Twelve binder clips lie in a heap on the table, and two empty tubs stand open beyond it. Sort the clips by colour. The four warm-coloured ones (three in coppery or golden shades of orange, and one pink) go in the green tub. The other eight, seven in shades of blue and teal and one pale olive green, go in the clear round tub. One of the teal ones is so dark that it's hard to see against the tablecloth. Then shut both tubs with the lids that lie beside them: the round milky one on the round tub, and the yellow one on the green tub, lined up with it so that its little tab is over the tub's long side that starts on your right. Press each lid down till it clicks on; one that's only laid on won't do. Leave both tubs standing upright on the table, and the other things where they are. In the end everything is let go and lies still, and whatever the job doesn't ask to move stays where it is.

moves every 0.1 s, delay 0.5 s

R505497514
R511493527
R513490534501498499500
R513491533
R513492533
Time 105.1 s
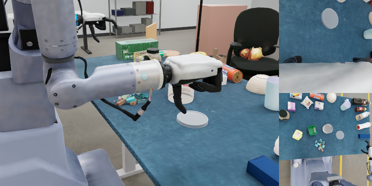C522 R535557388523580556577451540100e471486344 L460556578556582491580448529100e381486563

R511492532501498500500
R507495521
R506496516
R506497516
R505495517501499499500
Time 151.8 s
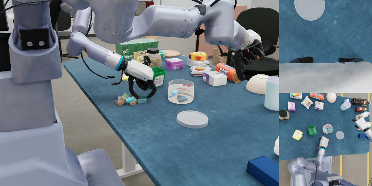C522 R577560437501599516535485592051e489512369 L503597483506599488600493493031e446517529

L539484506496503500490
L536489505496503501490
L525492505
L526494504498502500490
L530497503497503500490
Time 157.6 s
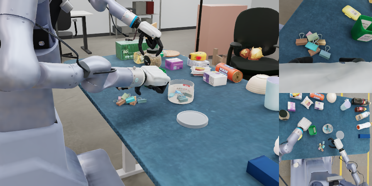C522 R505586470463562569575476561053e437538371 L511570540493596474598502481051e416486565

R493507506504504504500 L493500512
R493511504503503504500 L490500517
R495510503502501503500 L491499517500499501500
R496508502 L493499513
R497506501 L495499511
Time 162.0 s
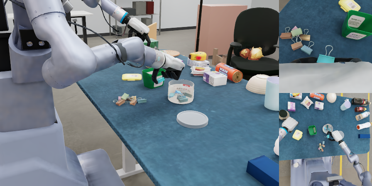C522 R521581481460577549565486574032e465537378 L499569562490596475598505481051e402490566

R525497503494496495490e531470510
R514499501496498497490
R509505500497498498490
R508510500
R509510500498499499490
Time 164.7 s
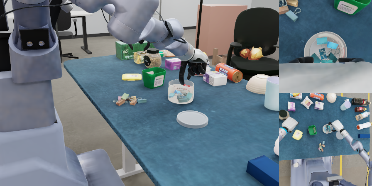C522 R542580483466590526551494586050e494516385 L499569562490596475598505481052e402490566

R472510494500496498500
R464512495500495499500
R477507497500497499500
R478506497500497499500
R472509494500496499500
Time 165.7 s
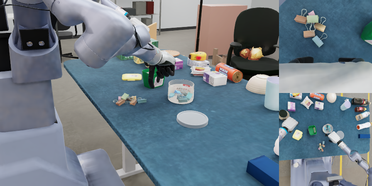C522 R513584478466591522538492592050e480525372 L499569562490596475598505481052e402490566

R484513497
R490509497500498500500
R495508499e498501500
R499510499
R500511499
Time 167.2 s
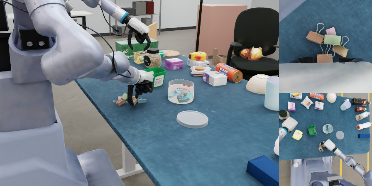C522 R496599475465592519529491595050e466533370 L499569562490596475598505481052e402490566

R501504499500500499491
R501504499500501500481
R501504498499501500481
R501500499499500500481
R501500499499500500482
R501500498500500500491
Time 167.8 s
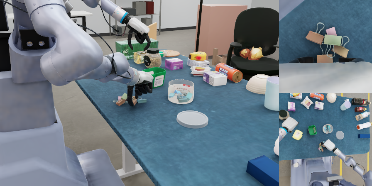C522 R495599476465592519529491595049e466533370 L499569562490596475598505481052e402490566

R500500499500500500491
R501500499500500500491
R507493496
R513485494
R513468503498501495490
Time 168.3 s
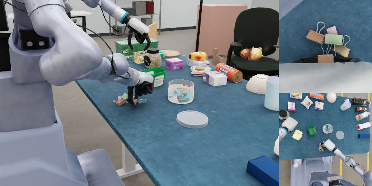C522 R496600475465592519529491595031e466533370 L499569562490596475598505481052e402490566

R509456513497501491490
R508463526498500490490
R512479529497500491490
R511485531497501492490e520505533
R512487533497501491490e520503536
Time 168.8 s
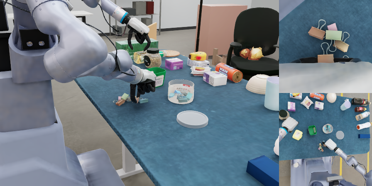C522 R499596474466592518529492595031e469531369 L499569562490596475598505481052e402490566

R513490533496500490490
R512491533497500492490
R513491533497500492490
R513491533497501491490e519490541
R512491533497501491490e521485542
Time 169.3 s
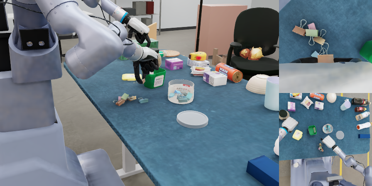C522 R504582487481597513529493595031e476532380 L499569562490596475598505481052e402490566

R514492533496500489490
R513494531496501491490
R509495526497500494490e510483534
R508496521498500495490e513479528
R509502513498500494490
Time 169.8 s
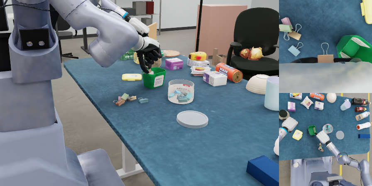C522 R510578504496600508529494595031e484531400 L499569562490596475598505481052e402490566

R505507509499500496490
R502510506e503492511
R501507506e506488512
R504505504498499497490
R503505504
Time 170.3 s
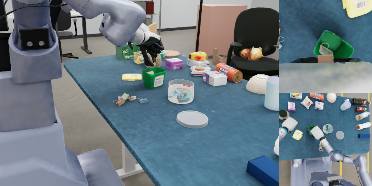C522 R515576517508600503529495595031e489524417 L499569562490596475598505481052e402490566

R501505505
R501505505500500499490e502490511
R500503504e505487511
R503501500499499497490
R502500499
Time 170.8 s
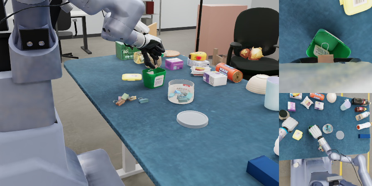C522 R517579520511599502529495596031e489521422 L499569562490596475598505481052e402490566

hold
hold
hold
R501506500500500500531
R501513501499500500531
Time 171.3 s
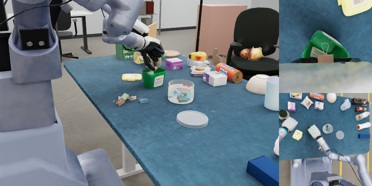C522 R517581521512599502529495596030e490518425 L499569562490596475598505481052e402490566

R499510500499500500517
R498500501500500500505e504490507
R498483496503504504500e513482500
R498469490505506507500
R495478481508509511500
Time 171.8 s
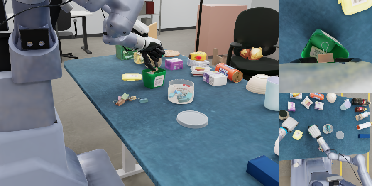C522 R517583521513599501529495596042e490518425 L499569562490596475598505481052e402490566

R493492473509511513500
R491503469509511513500e506506473
R492505470509511513500e504505473
R492509468507510512500
R492508469508511512500
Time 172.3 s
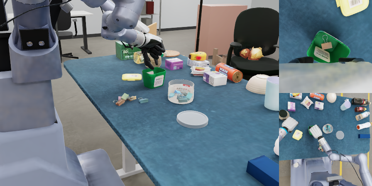C522 R516577518505600506536493593050e493515423 L499569562490596475598505481052e402490566

R491509469509511513500
R490509470509511513500
R490510470508511513500e494506470
R491509470508511513500e494503470
R493513470508510512500
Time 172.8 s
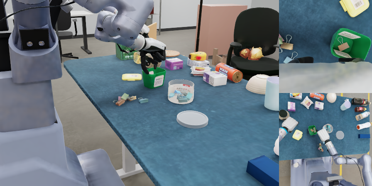C522 R512579503484596523556489582050e494519409 L499569562490596475598505481052e402490566

R492516472509510512500
R494511484504505507500
R496513490503505506500
R497516493506507508500
R497520490505507508500e492504491
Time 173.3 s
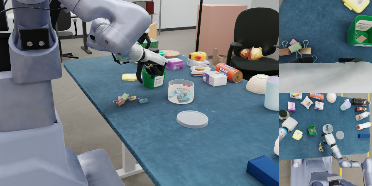C522 R507584488469585543574493567051e490524393 L499569562490596475598505481052e402490566

R498510495503503504500e500499497
R499509498
R500509500
R498511500
R499509500
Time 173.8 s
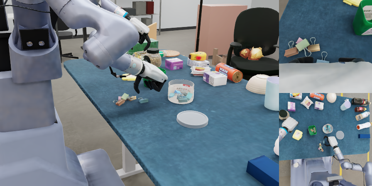C522 R505591480463573557583498556051e483528383 L499569562490596475598505481052e402490566

R499508500500500501500
R499508500
R499508500e503499505
R499506500e505498505
R501503500
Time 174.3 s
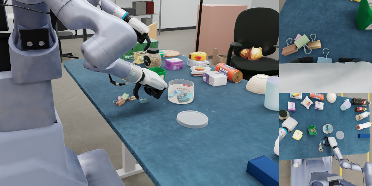C522 R505596479463572559584499555051e482529383 L499569562490596475598505481052e402490566

hold
hold
hold
hold
R500501501500500500491
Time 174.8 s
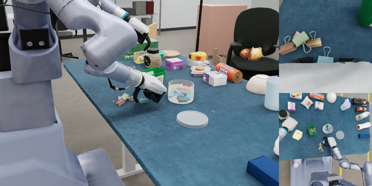C522 R504599479462571559584500555051e482529384 L499569562490596475598505481052e402490566

R499502501500500500491
R499501501500500500481
R499501501500500501481
R500501500500500501481
R500501500500500500482
R500501499500500500491
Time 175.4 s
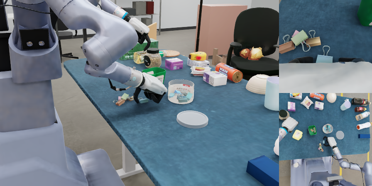C522 R505600479462572559584500554049e482529384 L499569562490596475598505481052e402490566

R500501499500500500491
R503477500498496497491
R507453500496491494490
R525448508496489492490
R540459511495487492490
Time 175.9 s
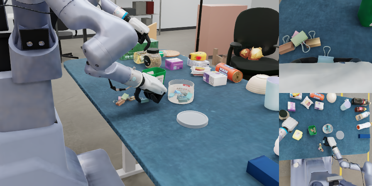C522 R505600479462572559584500555030e483528384 L499569562490596475598505481052e402490566

R542473512496488492490
R539484510496491493490
R535492509496492494490
R525493507498494496490
R524494506497494496490e508482509
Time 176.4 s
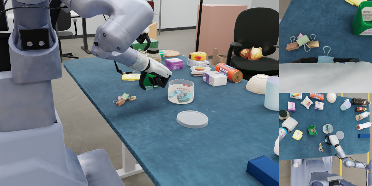C522 R511586480461578548576498565030e492518384 L499569562490596475598505481052e402490566

R528494508497492495490
R531493507497493494490
R525494506497494496490
R513495505499496498490
R509502503499498499490
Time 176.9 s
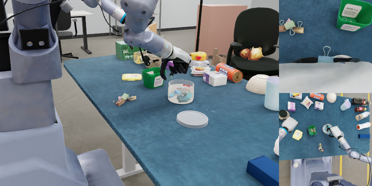C522 R528579485463585537565495576030e501503388 L499569562490596475598505481052e402490566

R507509503499498499490
R507509503
R505507503500498499490
R506506502
R505505502
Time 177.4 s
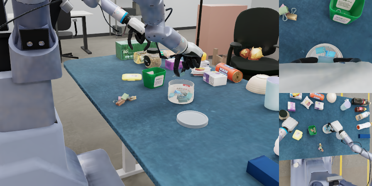C522 R539577487465589530557495582030e504498392 L499569562490596475598505481052e402490566

R504505501500499499490
R504505502
R503505501499499500490
R502502501
hold
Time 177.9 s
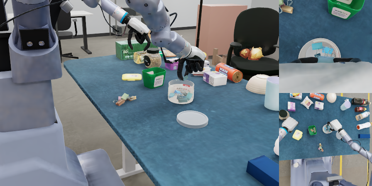C522 R542581488466590528554495584030e503502394 L499569562490596475598505481052e402490566

hold
hold
hold
R499499501500499500531
R500499501500499500531
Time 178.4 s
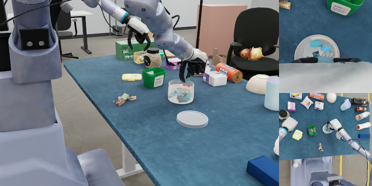C522 R544583488466590526553495584030e502504395 L499569562490596475598505481052e402490566

R501497501501500499517
R501495500501500499505
R486490497502501501500
R473485493504502503500
R475488493504501503500
R475498492504502503500
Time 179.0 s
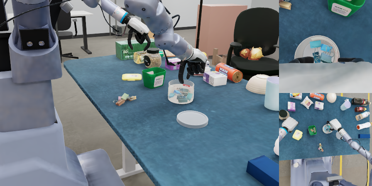C522 R544583489466590526553495585049e502504394 L499569562490596475598505481052e402490566

R470505492506502503500
R465509492506502503500
R465508492506503503500
R465508492506502504500
R465509492506502504500
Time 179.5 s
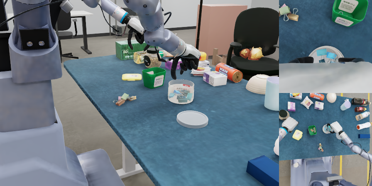C522 R536578487464588532555492583050e501503388 L499569562490596475598505481053e402490566

R466508492506503504500
R464508492507503504500e471522483
R465508492506502503500
R465510491505502503500
R465509492506502504500
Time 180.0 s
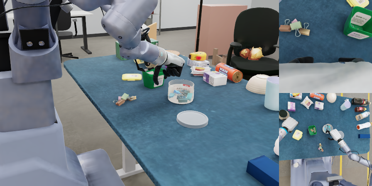C522 R519582482462582542559487580050e492515377 L499569562490596475598505481053e402490566

R465509492506502504500
R468510493506502503500
R473512493505502502500
R479513493503501502500
R483510495
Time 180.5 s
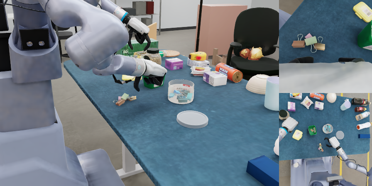C522 R502586478459574553564482575050e476525369 L499569562490596475598505481053e402490566

R489507497501501500500
R493507499
R497510498e505501504
R497509499e507500504
R497508500
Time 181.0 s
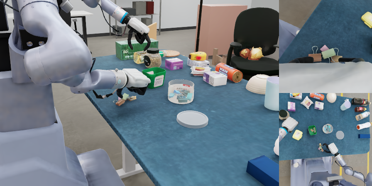C522 R488591474457567561567478571050e461531364 L499569562490596475598505481053e402490566

R498507500
R498507500
R498507500
R498505500
R499502500
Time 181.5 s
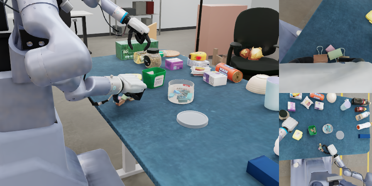C522 R486595473458566562568478570050e461532365 L499569562490596475598505481053e402490566

hold
hold
R498503501500499500491
R497505502500499500491
R497504501499500500481
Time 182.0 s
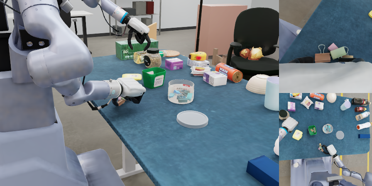C522 R485598473458566562568478570050e461533367 L499569562490596475598505481053e402490566

R497504500499500501481
R499501500500500501481
R500500500500500500483
R500500500500500500491
R503490496500500500491
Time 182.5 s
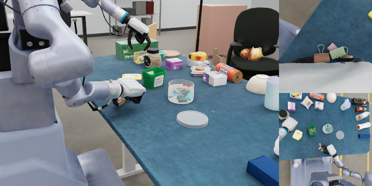C522 R485598474458566562568477570042e461533367 L499569562490596475598505481053e402490566

R505480491500500500491
R512467505496499496490
R516461521492497493490
R516464534495497495490
R516478534495497496490e544499532
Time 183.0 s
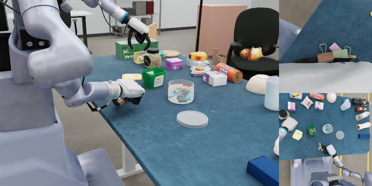C522 R484598474457566561568478570030e461533368 L499569562490596475598505481053e402490566

R517485532493497495490e547495539
R512490522495498495490
R511490522496498495490
R516491526493498494490
R519488531493497493490e536484546
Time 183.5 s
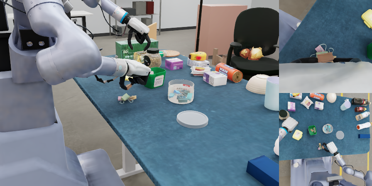C522 R491585480463578551562480576030e467532369 L499569562490596475598505481053e402490566

R512492522495498496490e526484533
R514492520494498494490
R518491525492498493490
R519488531493497493490
R513491522495498496490
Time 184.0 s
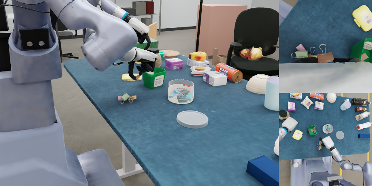C522 R499580493469587539556484581030e483529386 L499569562490596475598505481053e402490566

R514492521495498495490e512477532
R517493524493498493490e511473537
R517492525493497493490
R513493521495498495490
R508495512497499497490
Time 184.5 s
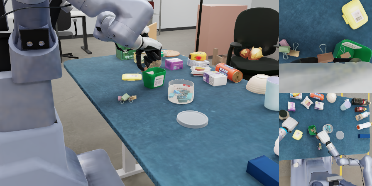C522 R507576506477594526551488585030e494520405 L499569562490596475598505481053e402490566

R505502508498500498490
R506508507498500498490
R504509508
R503507506499499499490e499494510
R502505505e500493510
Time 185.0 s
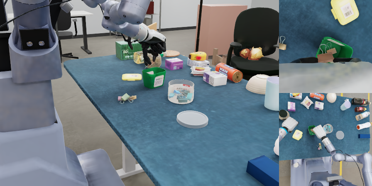C522 R513573516485598516546493588030e497511420 L499569562490596475598505481053e402490566

R504505504498499498490
R504505504
R502506505499499499490
R501505504
R500502502
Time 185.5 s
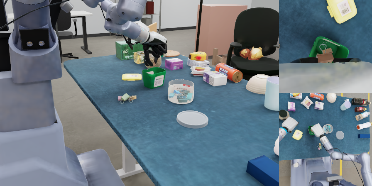C522 R515576519487598513546494589030e495510425 L499569562490596475598505481053e402490566

Re500496503
Re501496503
hold
hold
hold
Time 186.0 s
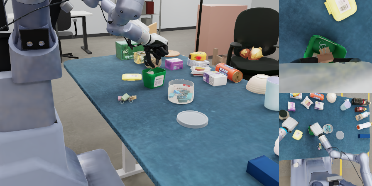C522 R517579521489599511545495589030e494509427 L499569562490596475598505481053e402490566

hold
hold
R500514500499500500532
R500527500499500500532
R498519500499500500517
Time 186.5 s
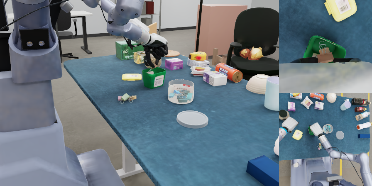C522 R517579521489599511545495589030e494509428 L499569562490596475598505481053e402490566

R498503499500500500505
R492481490503501503500
R484466481506502507500e522479476
R481478475507502508500e518488471
R480497471506502507500
R477507469506502508500
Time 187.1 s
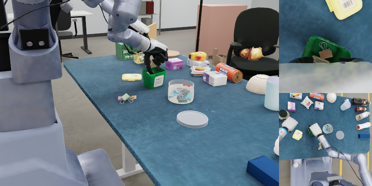C522 R517585521489599511545495589050e493512428 L499569562490596475598505481053e402490566

R485503481504501505500
R484504481504501505500
R480505476506502506500
R477509470505502508500
R483505481504501505500
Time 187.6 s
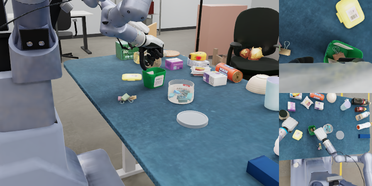C522 R508577510478595522549492587050e498510416 L499569562490596475598505481053e402490566

R484505481504501505500
R480506476506502507500e492509472
R477509471506502508500
R485507480503501504500
R487514484503501505500
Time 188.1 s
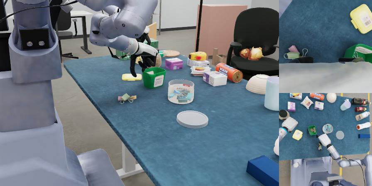C522 R499580499469590531553490584050e496516402 L499569562490596475598505481053e402490566

R486518486505501506500
R487522484503501505500
R489517488503501504500
R493510493502500503500
R496510497
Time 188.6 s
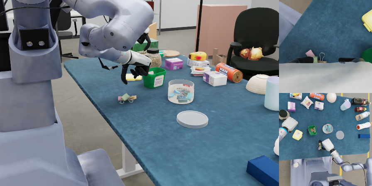C522 R491583488461583540557488581050e492521389 L499569562490596475598505481053e402490566

R499510499
R499511499
R498509500
R498508500
R498508500
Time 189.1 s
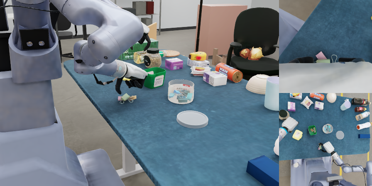C522 R487591483456577545560488579050e486525381 L499569562490596475598505481053e402490566

R499508500
R498507500
R498503501
R498501501
hold
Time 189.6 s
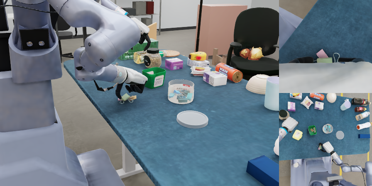C522 R487596482456577545560488579050e484527381 L499569562490596475598505481053e402490566

hold
hold
hold
hold
hold
